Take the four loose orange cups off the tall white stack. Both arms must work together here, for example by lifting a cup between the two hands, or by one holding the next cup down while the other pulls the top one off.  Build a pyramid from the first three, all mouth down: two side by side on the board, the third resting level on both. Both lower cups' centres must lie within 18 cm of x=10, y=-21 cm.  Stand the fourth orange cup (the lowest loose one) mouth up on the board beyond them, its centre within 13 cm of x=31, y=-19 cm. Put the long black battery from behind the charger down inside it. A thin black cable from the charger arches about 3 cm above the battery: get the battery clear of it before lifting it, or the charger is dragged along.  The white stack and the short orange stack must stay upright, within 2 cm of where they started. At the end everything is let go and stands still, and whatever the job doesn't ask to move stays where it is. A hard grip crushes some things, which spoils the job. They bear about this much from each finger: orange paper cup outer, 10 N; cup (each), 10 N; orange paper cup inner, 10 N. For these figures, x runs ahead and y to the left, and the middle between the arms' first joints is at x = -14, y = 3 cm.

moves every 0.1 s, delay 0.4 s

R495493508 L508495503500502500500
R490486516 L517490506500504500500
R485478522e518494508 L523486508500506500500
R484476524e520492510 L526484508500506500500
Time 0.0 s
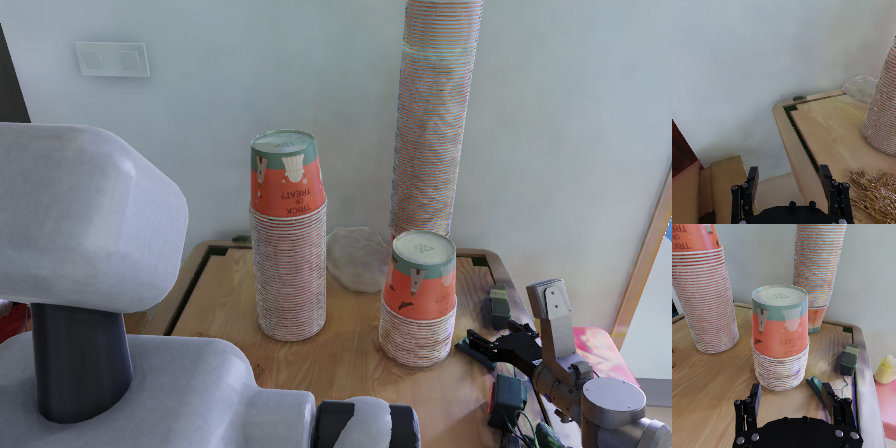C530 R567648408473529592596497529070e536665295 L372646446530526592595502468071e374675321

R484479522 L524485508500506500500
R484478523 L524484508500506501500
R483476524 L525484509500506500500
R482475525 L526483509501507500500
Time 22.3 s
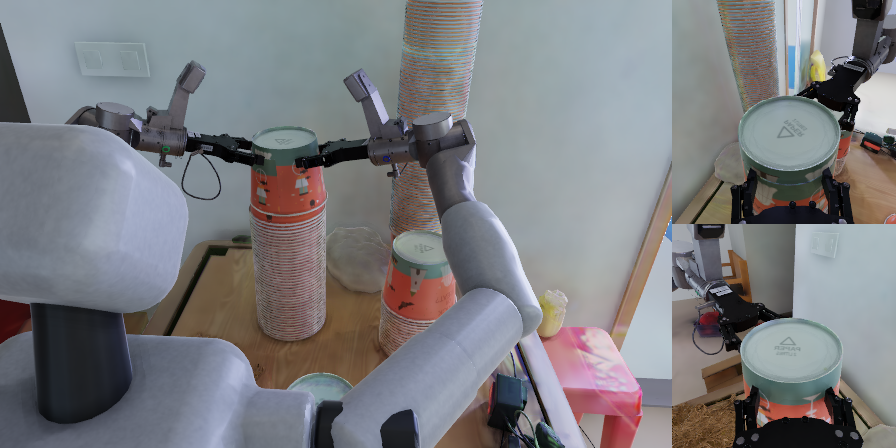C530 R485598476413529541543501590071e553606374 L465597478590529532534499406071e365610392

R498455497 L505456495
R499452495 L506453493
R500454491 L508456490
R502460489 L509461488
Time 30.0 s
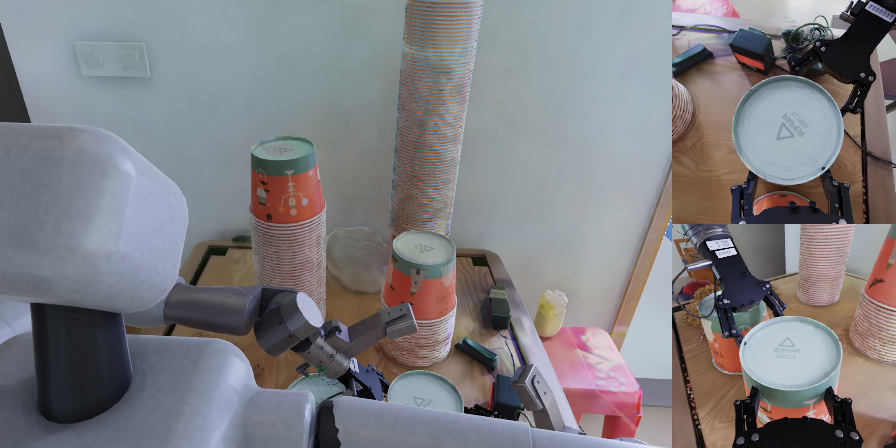C530 R548679384424534556560504580071e576597300 L527677389564577505510499401071e406616394

R503500500 L498501504
R503500500 L498501504
R503500500 L498501504
R503500500 L498501504
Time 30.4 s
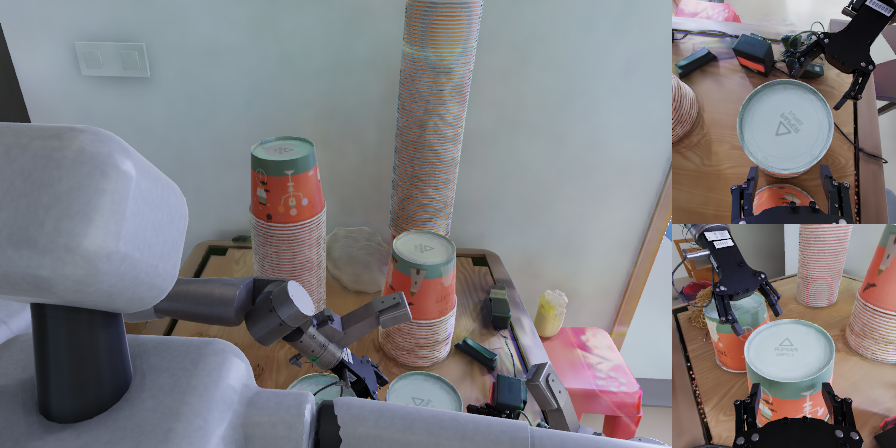C530 R552676381424534556560504580071e576594298 L525671389564577505510498401071e403616394

R503500500 L499501503
R502500500 L499501502
hold
hold
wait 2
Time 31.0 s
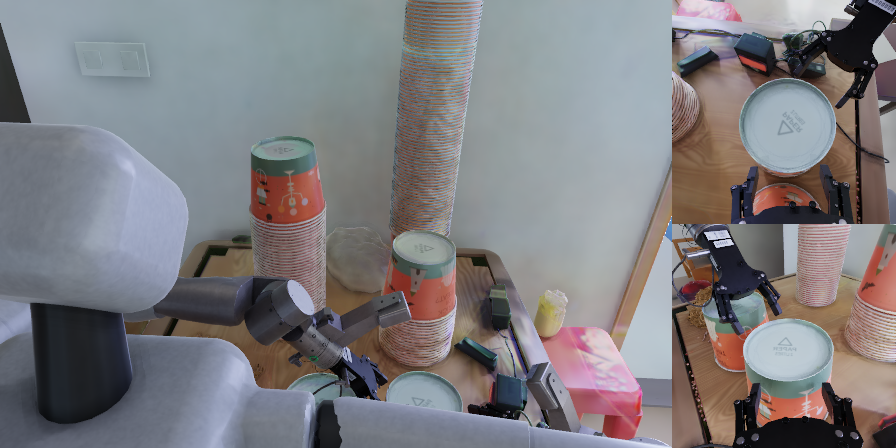C530 R552676381425534556561504579071e576594298 L525671389564577505511498401071e402615394

R503489507 L498492511500500499500
R506478514500499500500 L496485522500499497500
R503467524502498500500 L489477535501497495500
R499464530502497500500 L483474538501497493500
R490469530502497500500 L479476534501497494500
R483476528502498501500 L477481526501498495500
R479480525502497501500 L478482522501499495500
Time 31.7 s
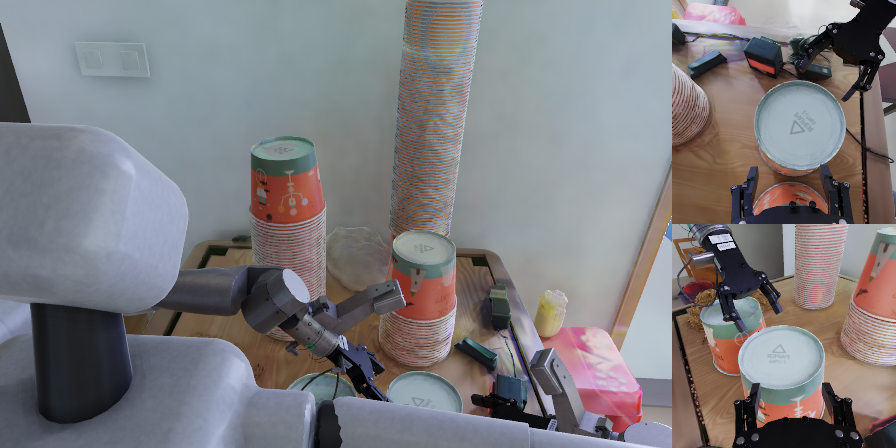C530 R553672383424535555561505579071e575593297 L523669394565576506511498401071e400614395

R487487514 L487489513500499497500
R486488515e502498507 L486489513501498497500e483504498
R482486520e502500509 L480486515501499496500e477504496
R476484523500497501500 L475484521500498496500
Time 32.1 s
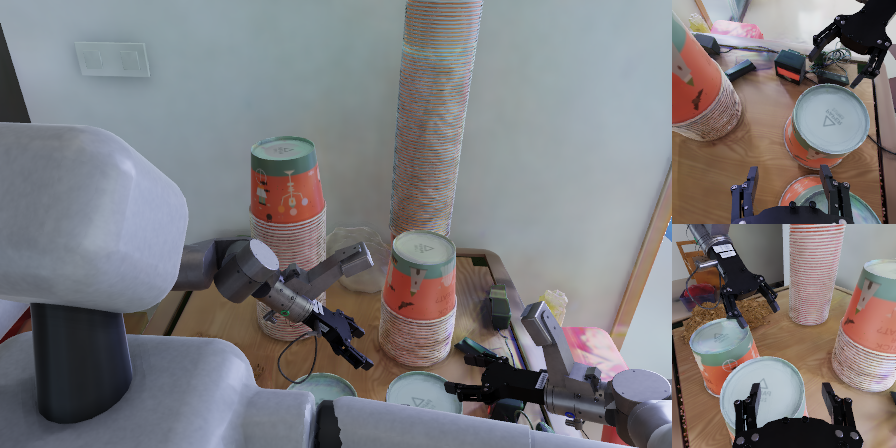C530 R551660396423534554558503581071e576594298 L514659408571570509514498401071e387611396

R483490514501497501500 L485489513
R483488516 L485489512500499497500
R480486521500498501500 L479486514500500496500
R474482524501497501500 L473484522501498496500
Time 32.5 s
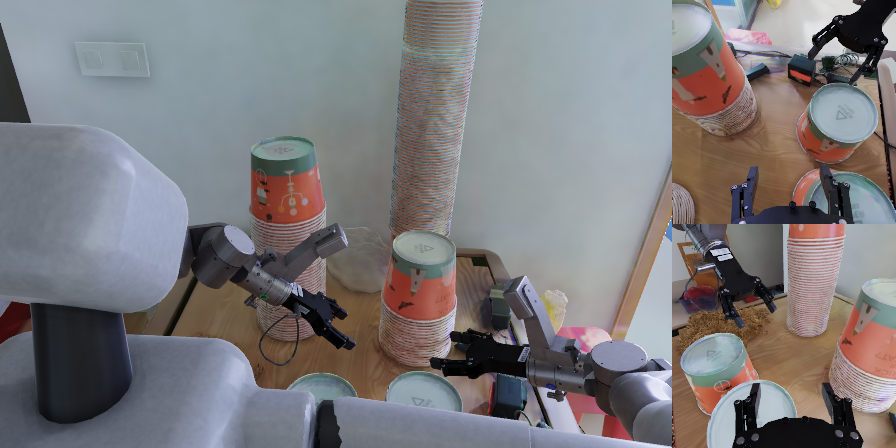C530 R545654403423534553557503582071e576595300 L507654415574567511516499401071e378611395

R483488516 L484489514501498497500
R482489515 L484489513501499497500e485503494
R479487520501498501500 L479486515501499496500
R473483523502497501500 L473485521501498496500
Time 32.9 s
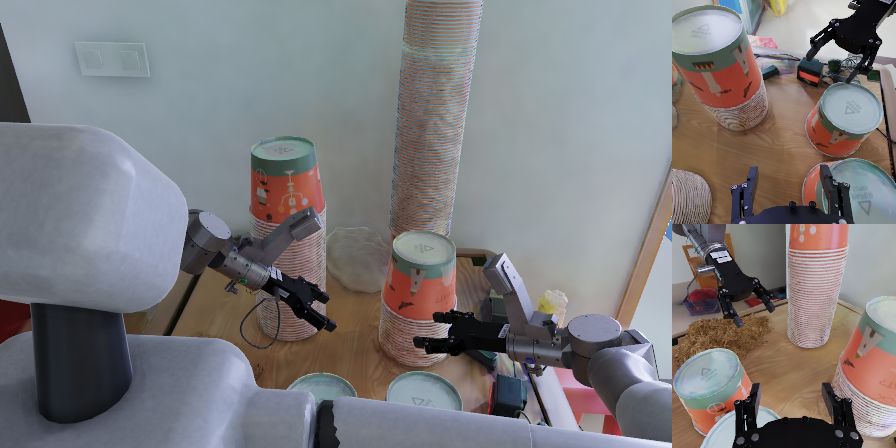C530 R539650411421533552556503583071e577597303 L498650421576563512518498402071e370609393

R482489516 L483490512
R482488515501498501500 L483489513500499497500
R479487520500498500500 L479486516500499496500
R474483525501497500500 L472484523501497496500
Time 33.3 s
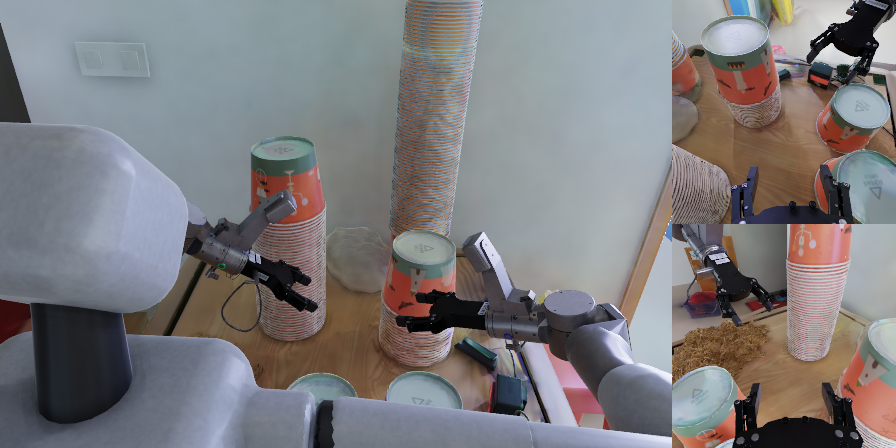C530 R532645419420533551555502584071e578600308 L490645428579560515519499402071e362609390

R483487516 L483489514501498497500
R483487516 L483489514501498497500e490504493
R481486522501499501500 L479486516501499496500e488504492
R474482525502497501500 L474484522501498496500
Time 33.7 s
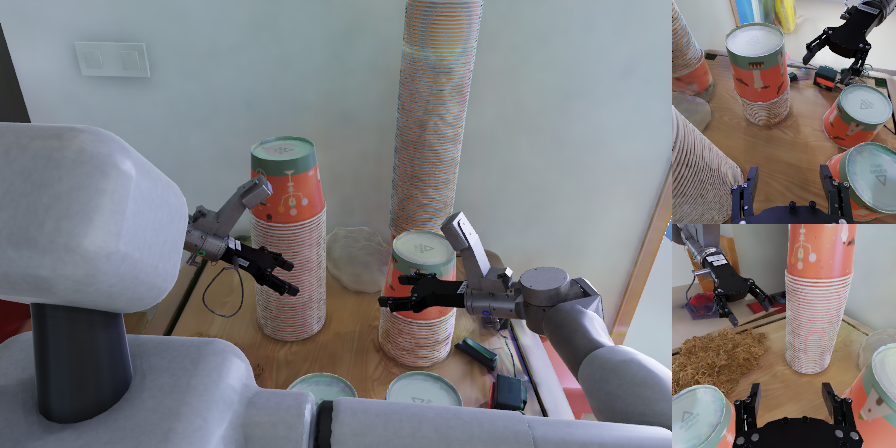C530 R524640426420533549553502585071e579604314 L482640434581557516520498402071e355608387

R484489516 L484490514501498497500
R484487516 L485488514501498497500
R481485521500498501500 L481485517501499496500
R475480524501497501500 L475482524502498496500
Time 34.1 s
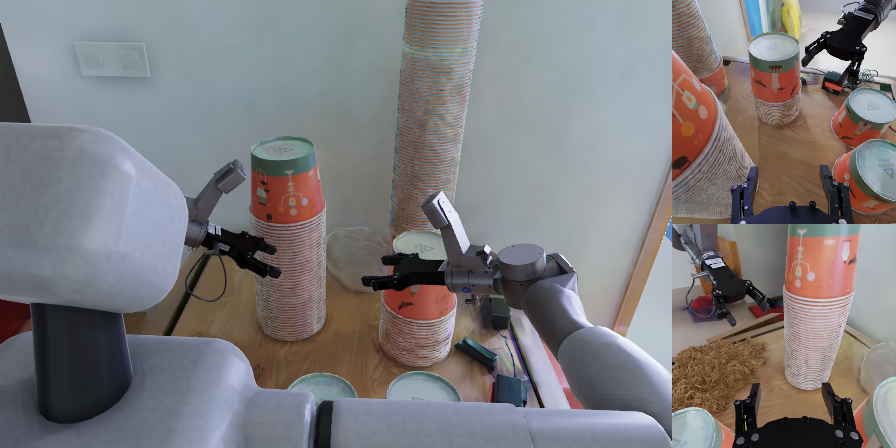C530 R517635434419532548552502586071e579607322 L473636440583553518522499403071e350608384

R484487516 L484488515501498498500
R485486516502498501500e493511521 L487487514501498497500
R482484522e490513528 L484483517501499496500
R476481524 L478480524502498495500
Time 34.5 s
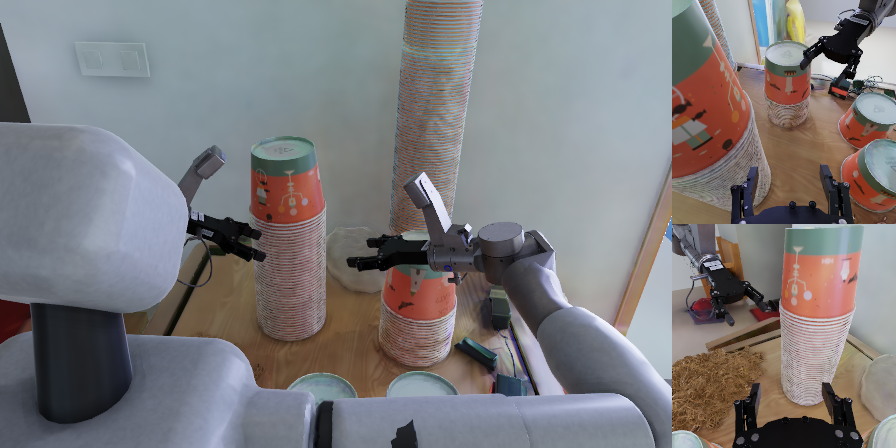C530 R510631442418532547550502587071e577610331 L466631447585549521524499403071e346607381

R485488515500498501500 L487487515501498497500e499504499
R484480520501497501500 L488483519501498496500e502504502
R480473532501497501500 L487474526502498494500
R477462535502496501500 L492465535503496493500
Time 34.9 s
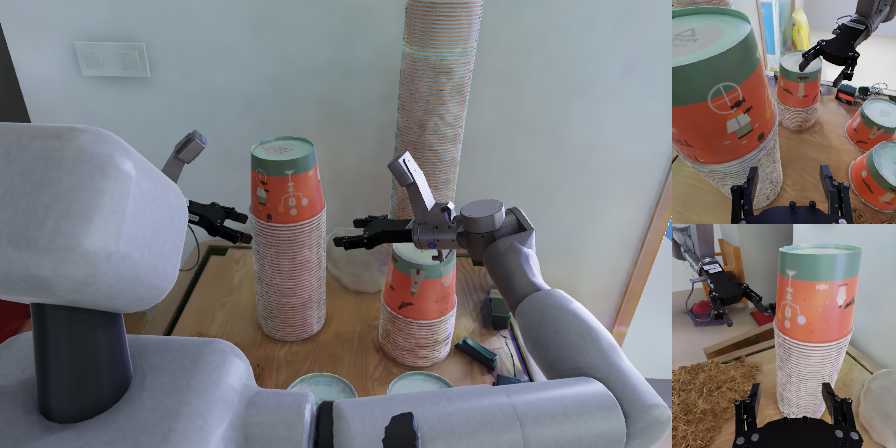C530 R505626449417531546549501587071e575614339 L460626452586545522526499403071e345606380

R484460534502497501500 L504461533503497492500
R489463530502498501500 L510464528503498493500
R491469526501498501500 L509470524502498494500
R494482514 L506483513501499497500
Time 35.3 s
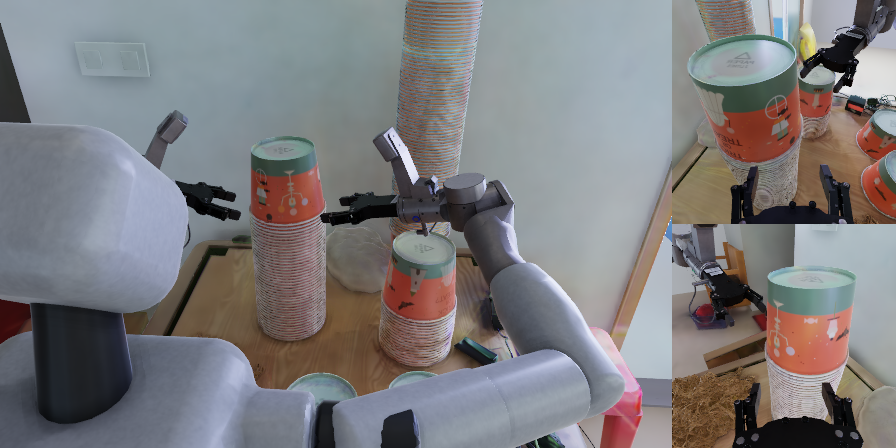C530 R498617460415530543546501589071e568614354 L453617463588538527529500404071e346606381

R496492504 L503493504
R498500500 L501498499e502505501
R498500500 Le501506501
R498500499 L503500498
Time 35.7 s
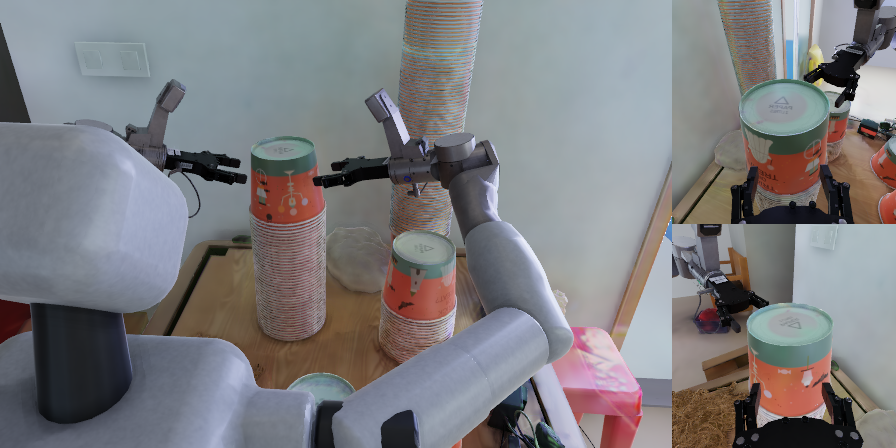C530 R494604471413528541543500590071e560609367 L455604474590530531533500406071e352604385

R497500499 L503500499
R497500499
R498500499
hold
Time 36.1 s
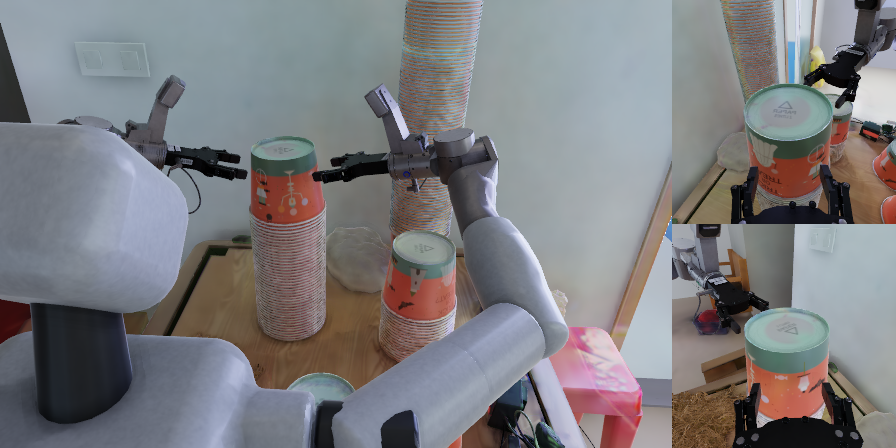C530 R494603472414528542543500590071e559608368 L455603474590530532533500406071e353604386

hold
hold
R492500504 L506500502
R486500507 L511500504500500499500
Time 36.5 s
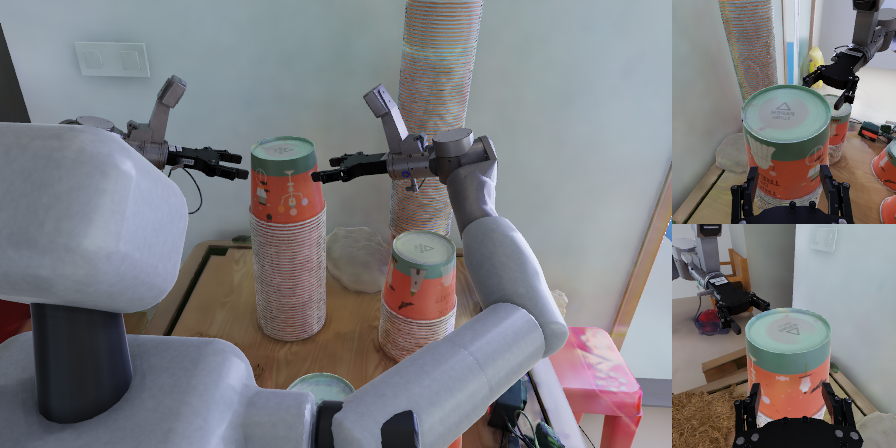C530 R494603472413528541543500590071e559608368 L456603474590530531533500405071e354604386

R486500506 L511500504
R490500505 L509500504
R492500505 L508499504
R493501505 L508499503
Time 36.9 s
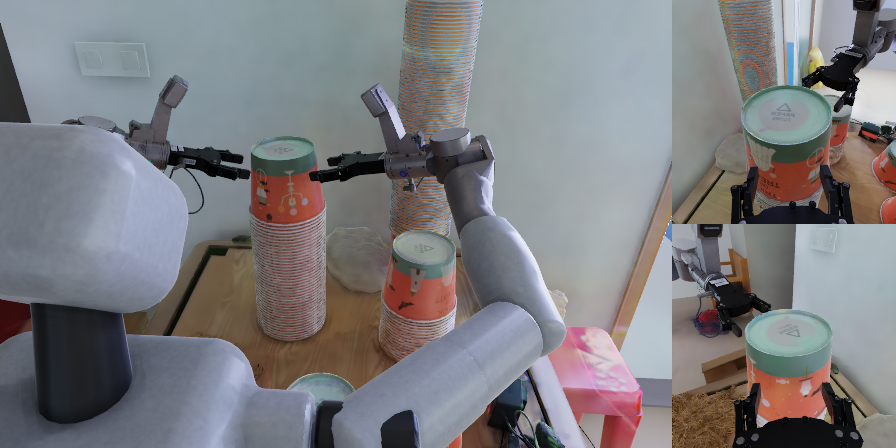C530 R493603472413528541543500590071e558608368 L457603474590530531533500405071e354605387

R495501504 L506499502
R498501503 L503499501
R498500502 L503499502
R497500503 L504499502
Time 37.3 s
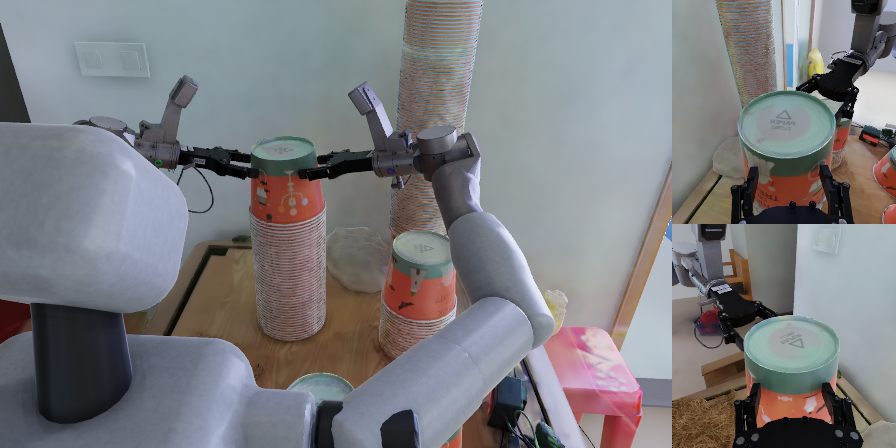C530 R487603474413528541542500591071e556608371 L461603476591529531532499405071e358605388

R495500503 L505500502
R496501503 L505500502
R497501502 L504499501
R497501500 L504500499
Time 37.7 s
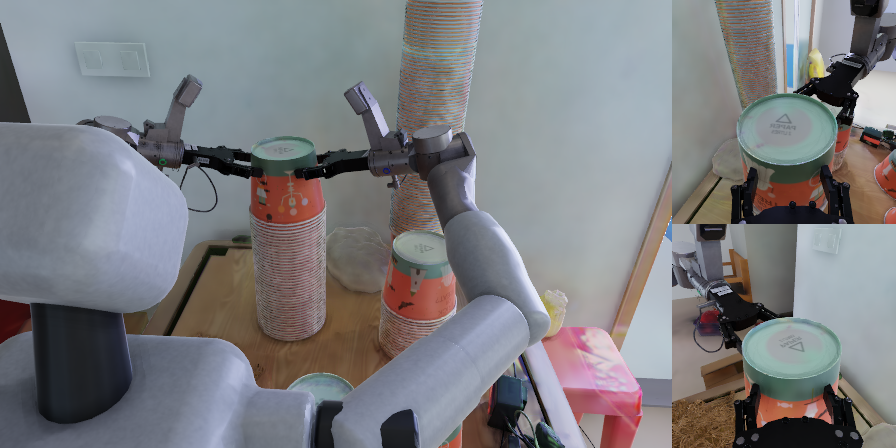C530 R485603475413528541542500591071e554608372 L463603476591529531533499405071e359604389

R497501499 L503500498
R497501499 L503500498
R497501499 L503500498
R497501499 L503500498
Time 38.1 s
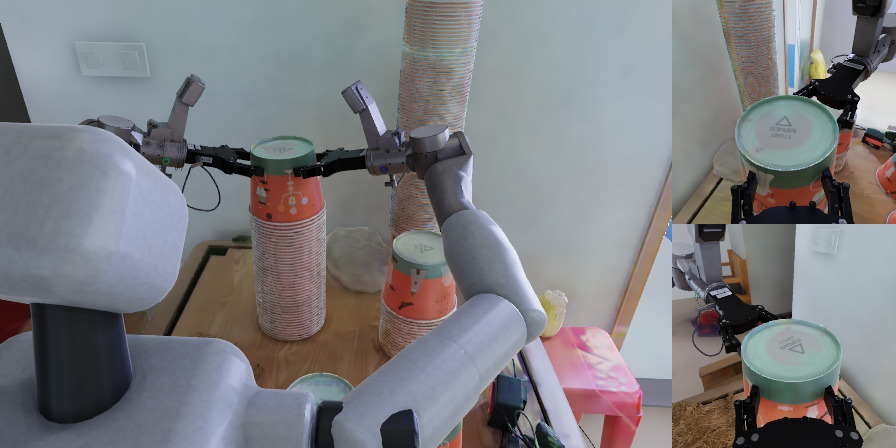C530 R484603476413528542543500590071e554608373 L464603478590529532533500406071e360604390

R497501499 L503500498
R497501499 L503500498
R497501499 L503500498
R497495499 L503493498
R497488499 L503487498
R497480499 L503478498
R497476499 L503474497
R497471499 L503470497
R497469499 L504468497
R498464499 L504463497
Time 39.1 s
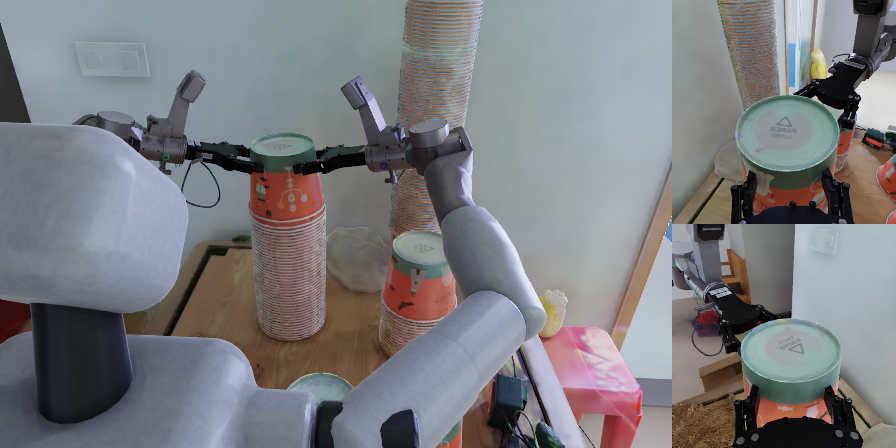C530 R484600476414529542543500590071e553606373 L464600478590529532534500406071e361603390

R497461499 L504460497
R498456497 L504454495e514482503
R499453495 L505451493e516481502
R502455492 L508454490
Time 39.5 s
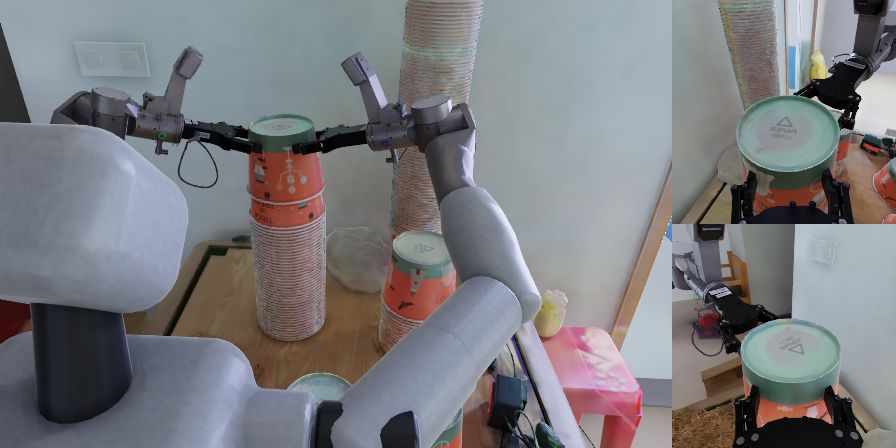C530 R484590476414529542543500590071e551600375 L464590478590530532534500406071e363597391

R503461490 L509460488
R501478493 L507477491
R498491497 L504490495
R497499499 L503499497
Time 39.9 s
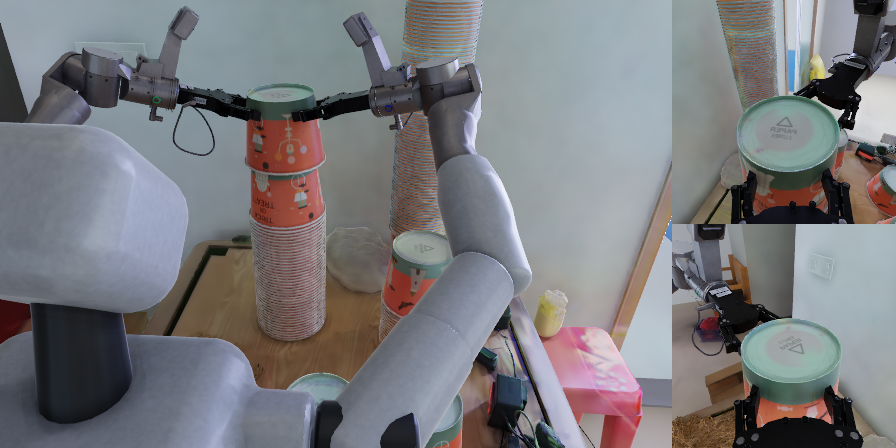C530 R485573475414529541543500590071e547591376 L465573477590530532534499406071e368590391

R497500499 L503499497
R497500498 L503499497
R497500498 L503499497
R497499498 L503499497
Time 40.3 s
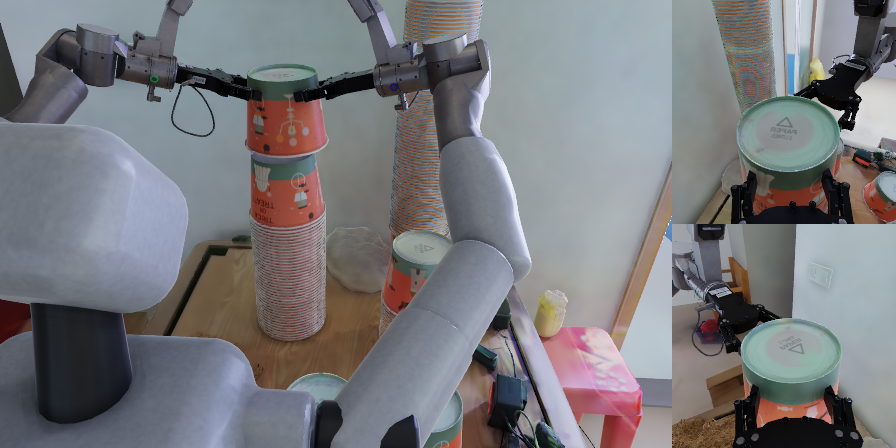C530 R486565473414528542543500590071e546587376 L466565475590529532534500406071e371585391

R497499498 L503499497
R504499486 L510499485
R511499475 L517498473
R514498467 L520498466
